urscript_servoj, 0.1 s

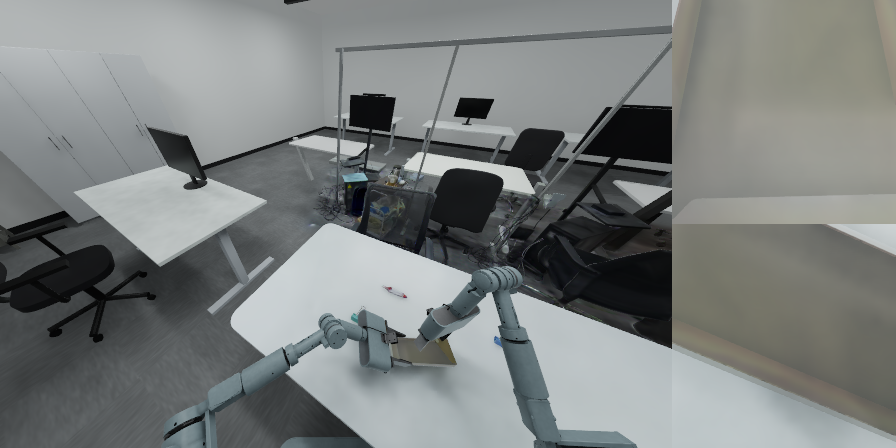R joints 142 -76 -94 -100 26 128 -7, 460 -307 120, -4 12 -99, 34 -93 -12, 88. L joints -126 -105 149 -75 -40 48 45, 450 -228 66, -4 -83 -56, -100 4 0, 75. Base. Camera 212 2 797, 79 0 -62, 0 -100 0
servoj([2.4749, -1.3349, -1.6431, -1.7367, 0.4589, 2.2343, -0.1227]) # right
rq_move(1) # right
servoj([-2.2018, -1.8252, 2.6072, -1.3011, -0.7009, 0.8397, 0.7860]) # left
rq_move(39) # left
set_base([0.000, 0.000, 0.0000])

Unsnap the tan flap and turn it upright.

rq_move(3) # right
rq_move(158) # left
set_base([0.007, 0.000, 0.0196])
